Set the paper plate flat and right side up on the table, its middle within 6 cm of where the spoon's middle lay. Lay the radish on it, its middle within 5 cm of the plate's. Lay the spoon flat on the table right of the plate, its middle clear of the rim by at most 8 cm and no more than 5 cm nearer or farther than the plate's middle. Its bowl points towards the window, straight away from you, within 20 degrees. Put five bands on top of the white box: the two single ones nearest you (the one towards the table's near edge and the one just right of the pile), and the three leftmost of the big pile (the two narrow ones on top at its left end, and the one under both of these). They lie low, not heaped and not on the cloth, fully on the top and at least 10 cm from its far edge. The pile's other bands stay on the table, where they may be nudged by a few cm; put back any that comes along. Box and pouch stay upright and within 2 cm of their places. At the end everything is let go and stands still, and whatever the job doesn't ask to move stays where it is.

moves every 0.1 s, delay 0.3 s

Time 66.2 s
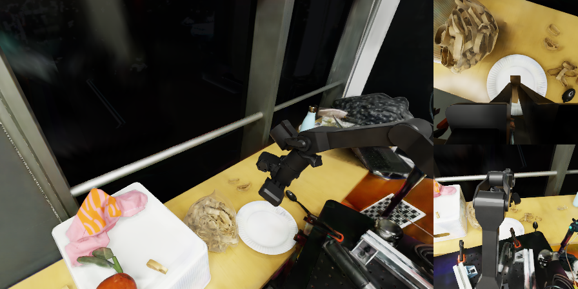C534 R541628359461590521553504585006

R451485457
R447488461
R444492465
R442496468
R440502472
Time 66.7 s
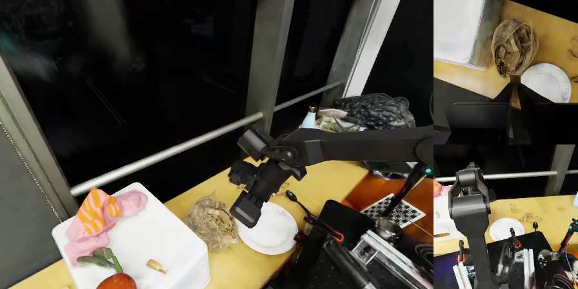C534 R518618337461590520552503586006

R440507474
R443517478
R446526481
R461532488
R474533493501500500500
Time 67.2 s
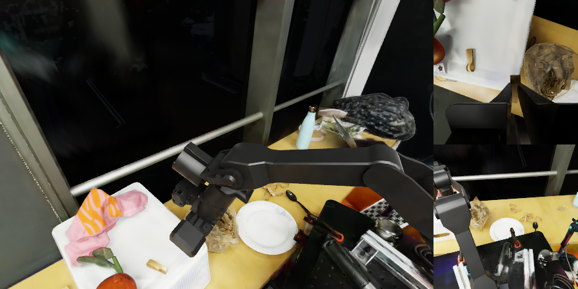C534 R488619322461590520552503586006

R487526498
R492519499
R496508500500500501521
R499502500500501500521
R501502500500501500512
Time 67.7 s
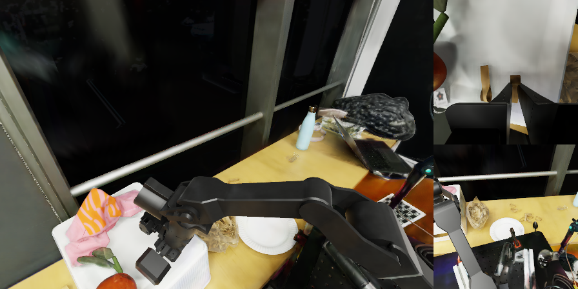C534 R474634317462590521552502586006

hold
hold
hold
hold
hold
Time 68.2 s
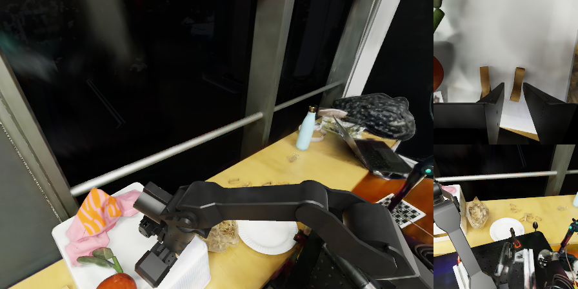C534 R473636317462590522552502585026

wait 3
R507490500
R514480498
R532476506499503500500
R547478514499506499500
R557488524499508499500
R559495527499508500500
R560502532499509500500
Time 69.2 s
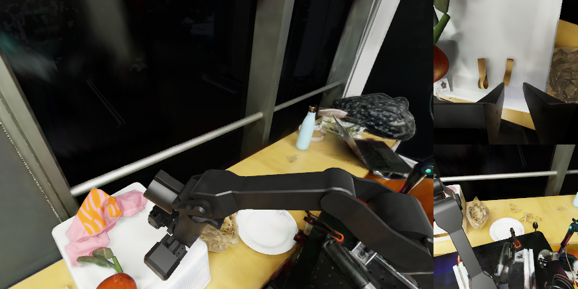C534 R482628318462590522555502584026

R559505534499509500500
R556508537500509499500
R555510539500509499500
R551514542500510500500
R549517545500510500500
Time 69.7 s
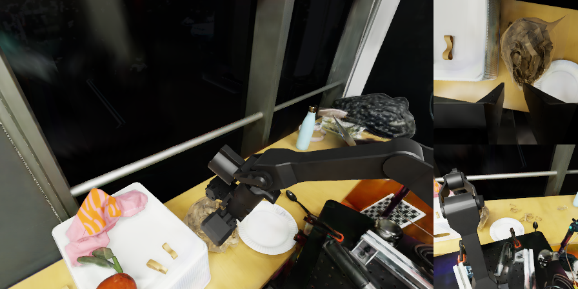C534 R511626333466590527567503574026

R545519547500510500500
R543521549500509500500
R539524550500509500495
R537524551501509500495
R534526552501509500500
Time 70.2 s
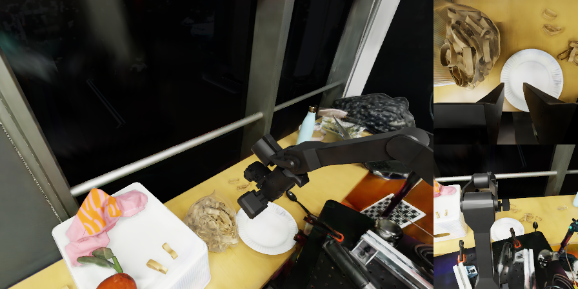C534 R533632353471590532578503563026

R533527553501509500500
R532529553501509500500
R530530553501509500500
R524530548500507500500
R520529543500506500500
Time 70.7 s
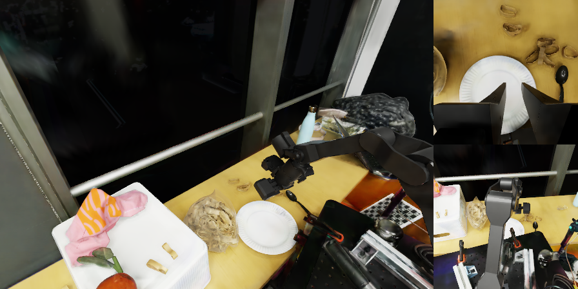C534 R552647381477590537588502548021

R512525529500504500500
R505519518
R500510508
R500504502
hold
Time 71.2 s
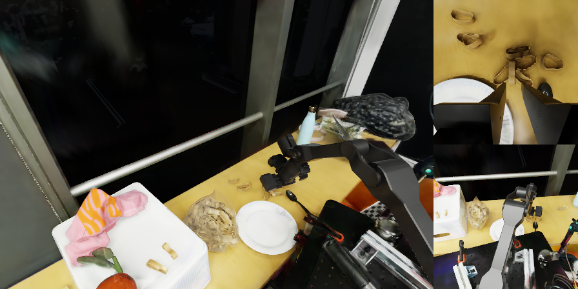C534 R562660400482590540592502538021

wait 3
R498509504
R497518508
R497520508
R497518507
R497515506
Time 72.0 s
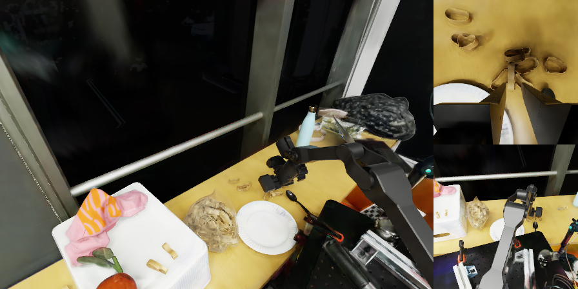C534 R562665403482590540592502538021

R497513505
R499508502500501500479
R500502502501501500479
R500500500500500500491
R500502499500500500493
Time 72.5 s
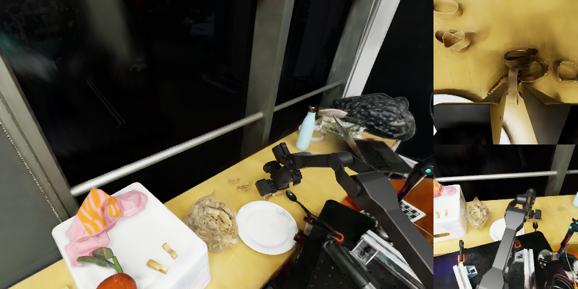C534 R561673406481590540592502539015

R500500500500500500493
R500501499500500500493
R500492499
R501484497
R503479496
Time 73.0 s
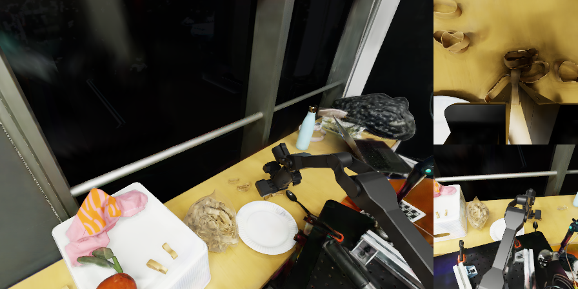C534 R561673406482590540592502538007

R504478495
R503488496
R501496498
hold
hold
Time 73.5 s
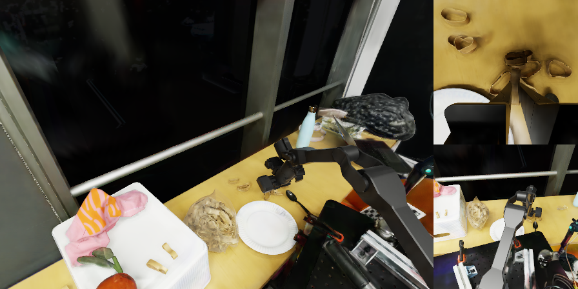C534 R561666404482590540592502538007

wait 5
R498488498
R498476496
R492461485500498500494
R486453475500496500494
R479453464501494500494
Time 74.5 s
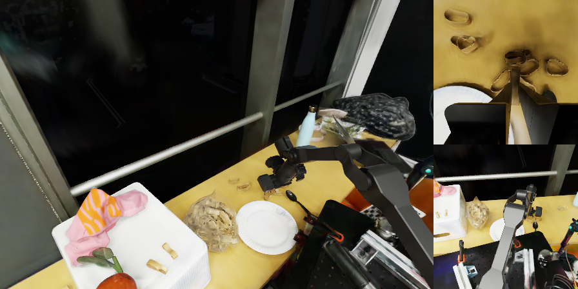C534 R561664403482590540592502538007

R476456458501493500494
R473461453501492500494
R471463452501492500494
R470466450501492500494
R469467451501492500494
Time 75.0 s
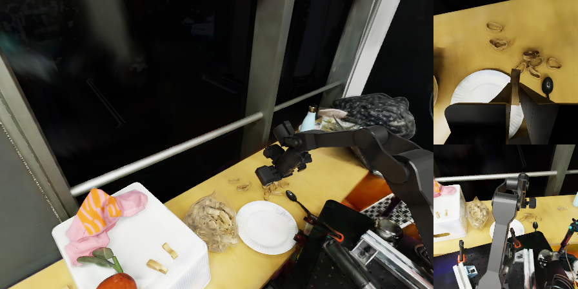C534 R552640388478589539588501547007

R467470450501492500494
R466471450501491500494
R463474450500491500494
R460477451500491500494
R455482454500490500494
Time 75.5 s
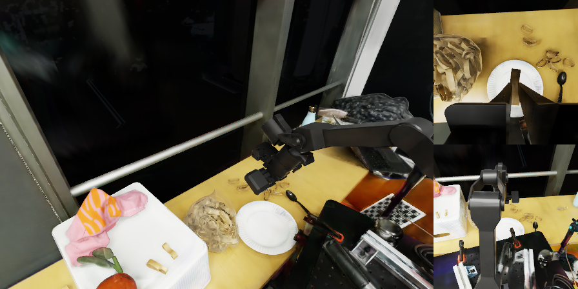C534 R537623364472588538581501559006

R451487457500489500494
R446494461499489499494
R444500465499489499494
R442509469499490499494
R442516472498490500494
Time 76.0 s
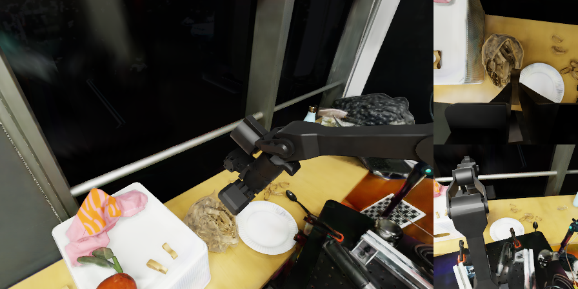C534 R515613341466588532569500572006

R446527477498491500494
R451535482499492499494
R465537489499495499494
R476535493
R487527498
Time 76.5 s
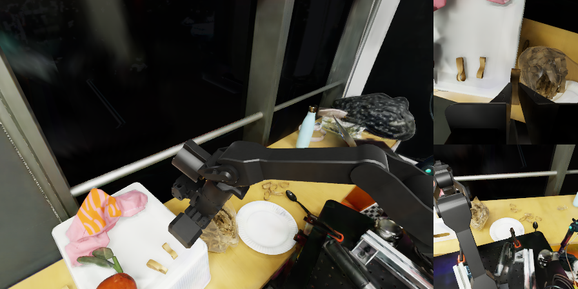C534 R488622327462589524555501583006

R493519500
R497509500500499500520
R499503501500499500520
R500500500500500500517
hold
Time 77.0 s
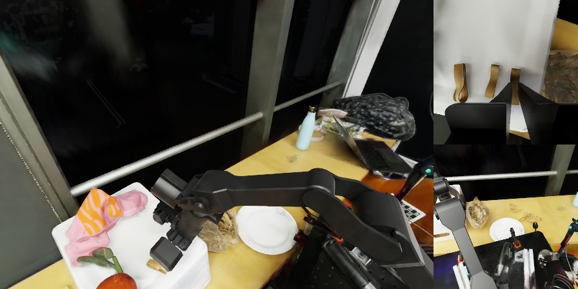C534 R479635324462590522552502585006

hold
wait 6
R507490499
R514479498500502500500
R532473505499508501500
R548474511498513501500
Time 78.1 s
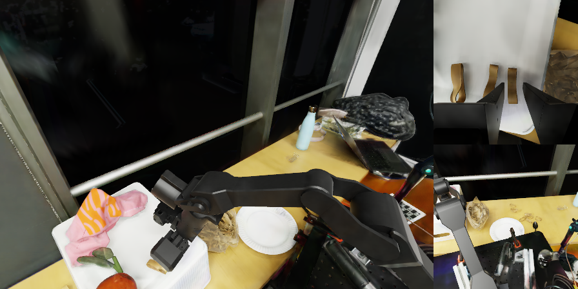C534 R479636325462590522552502585026

R560484520498517501500
R562490524498519501500
R562498529498521501500
R561503532498522501500
R558509537499523502500
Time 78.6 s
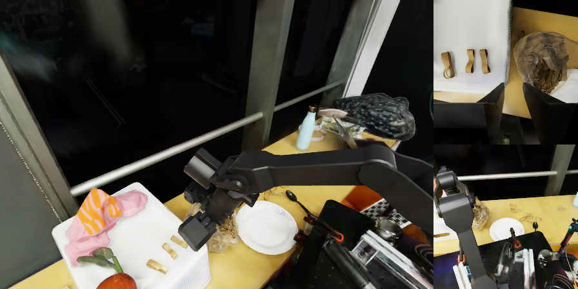C534 R499624330465590527567504574026

R555512541499524501500
R549518545500524501506
R544522547501525500506
R538528550501525499507
R534532552501525499500
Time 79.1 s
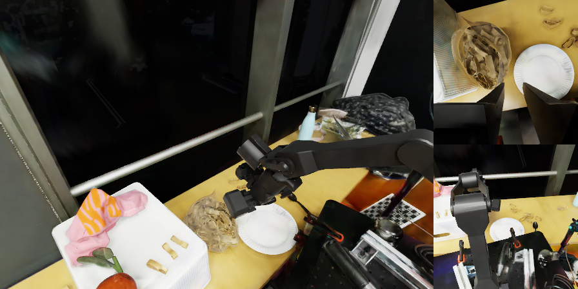C534 R526627348476590537591507542027

R529534552502525499505
R527536552502525498500
R524538552503525498505
R522540552503524498500
R519540546502520498500
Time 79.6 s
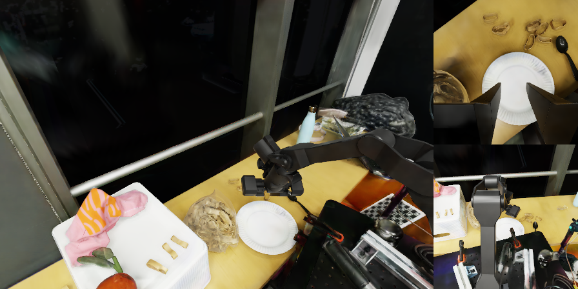C534 R541640371493589545600506504035

R517537541502517498500
R511528527501511499500
R506521517501506500500
R502510507
R501503502
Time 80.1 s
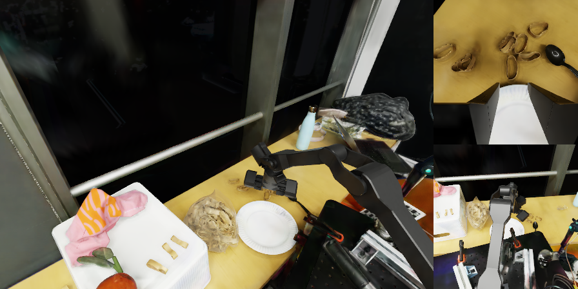C534 R552662397516587547594502465039

hold
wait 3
R502509505
R504518510
R504520511
R504518508
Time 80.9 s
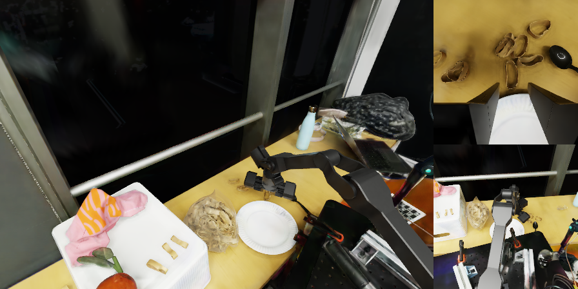C534 R553667400517586547592502462039

R502514507
R501512507
R501508503500500500460
R500502501500500500460
R500500500500500500475
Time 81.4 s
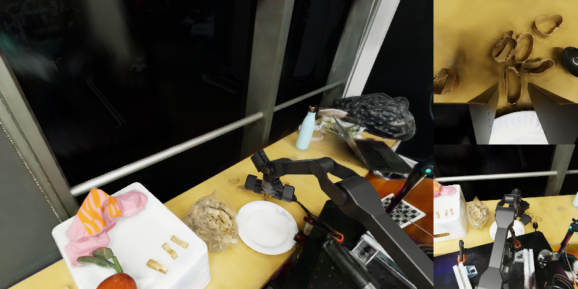C534 R554675404517586547592502462039

hold
hold
hold
hold
R499492498
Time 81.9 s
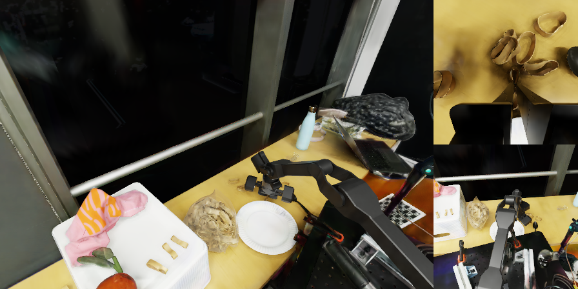C534 R555676405518586547592502461002

R499483497
R498479494
R497480492
R499489494
R499496499
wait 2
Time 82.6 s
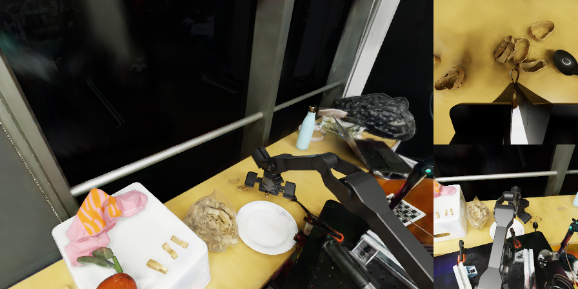C534 R554669403517586547592502462002

hold
hold
R500488498499499500498
R499475496
R491459486500494501498
R486449477501490502498
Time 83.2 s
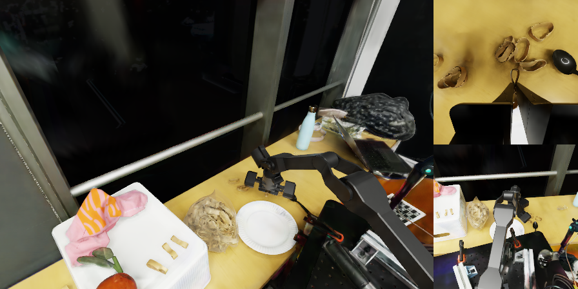C534 R554668402517586547592502462002

R480448467500486502498
R476449463500485502498
R472453459500483502498
R470455456501481502498
R467459455501480503498
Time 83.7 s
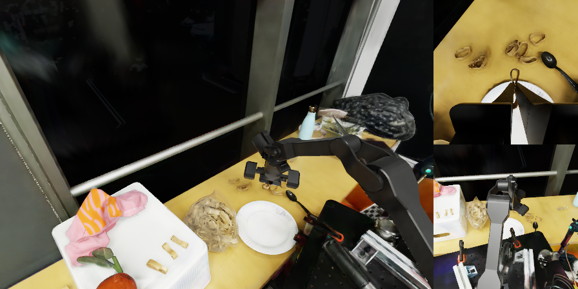C534 R548646392509587549597505475002

R465461454500480503498
R461463455501479503498
R459465456502479502498
R454472458502478501498
R449475460503478501498
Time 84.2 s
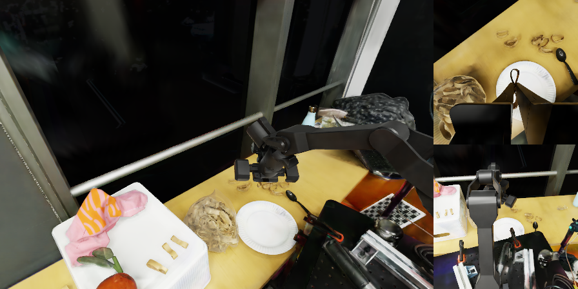C534 R534626373490586550600509504002

R443484464504478501498
R440490467505478501498
R437498472505479501498
R436503475505480500498
R436512479505481500498
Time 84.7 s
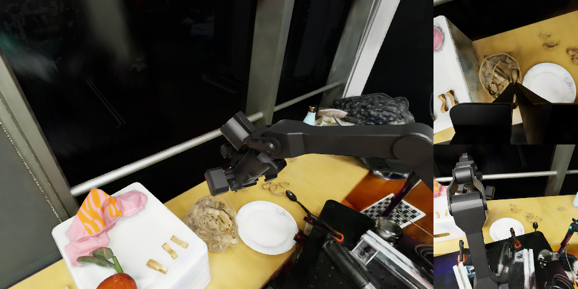C534 R508612350468583545589510545002

R436518481506481500498
R441528484505484500498
R446535486504486500498
R461537492503491500498
R474535496502495500498
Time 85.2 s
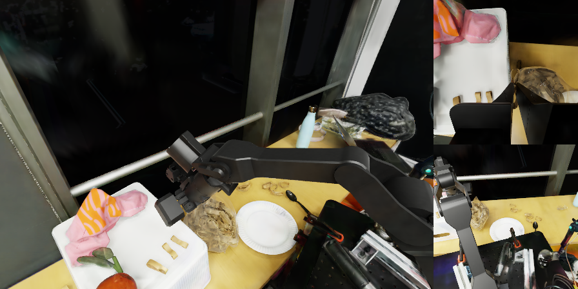C534 R480617340455580539571506570002

R486527498
R492520500
R496508500500499500532
R498502500500499500532
R500499500500500500525
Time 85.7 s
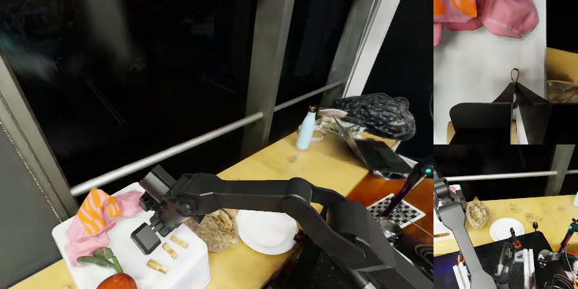C534 R463635335450579535559502580002

hold
hold
hold
hold
hold
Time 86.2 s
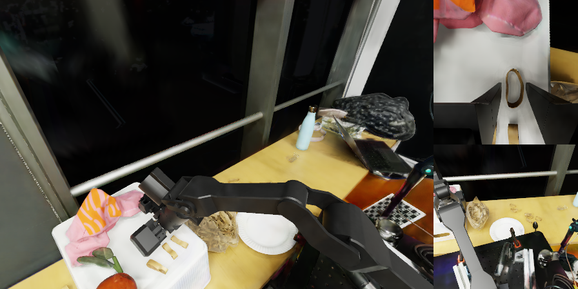C534 R463637336450579535559502581034

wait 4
R502487497
R505475493
R509460480501497501500
R510452469501495501500
R508463452501492501523
R504476440501489502523
R502487431501486503535
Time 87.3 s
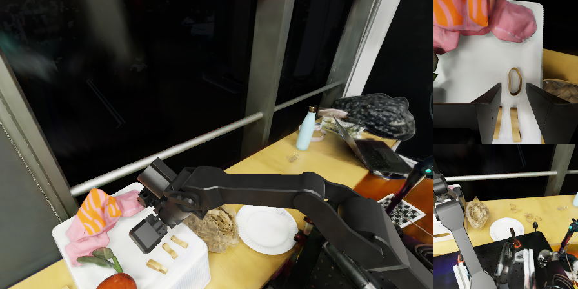C534 R465625331448578534558502582034

R501488428501485503520
R498493435501487503517
R494498442502489502500
R490506462501494501500
R487510480501497501500
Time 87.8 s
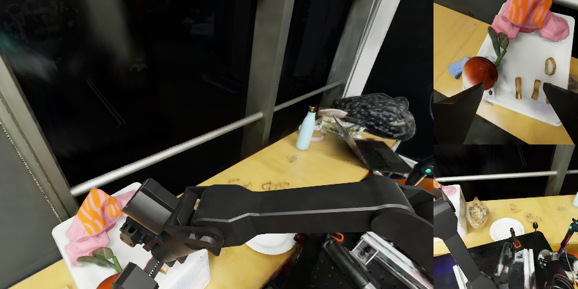C534 R467614300439575524539503592083

R492508495
R497504499
R500500500
hold
R492508504498500496500
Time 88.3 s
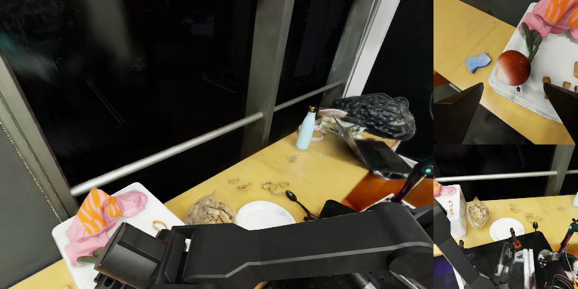C534 R463616286435574520531502595085

R483515508497500492500
R480519510498500492500
R482522508499500494500
R484521506
R486520505
R488519503
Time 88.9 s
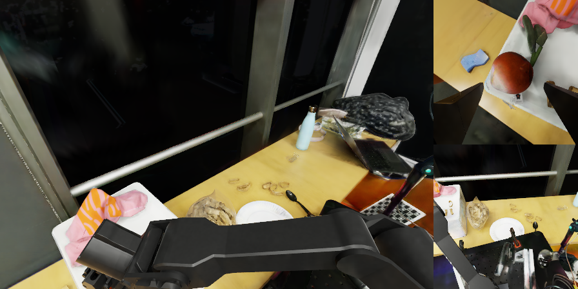C534 R459621289442579518532502595085

R489517503
R494509502500500500483
R498503501500500500483
R499500500500500500494
hold
